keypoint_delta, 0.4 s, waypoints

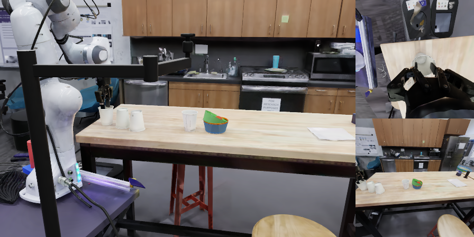R -371 386 1462, 0 100 0, 29 0 96, 47. Camera 481, 0 29 96, 100 0 0

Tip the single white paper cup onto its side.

R502506499499499495502499504
